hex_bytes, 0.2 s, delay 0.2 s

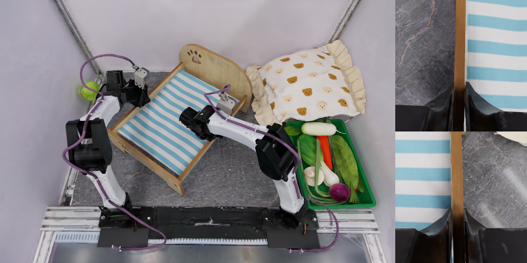R 81 837 504, 51 58 64, 79 -2 -61, 13. L -246 834 650, 49 60 63, 80 -1 -60, 12. Camera 949, -2 87 50, 100 3 0

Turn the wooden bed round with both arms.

8677AF89C8E97FB75CFFF7C183372890481A75BFFF
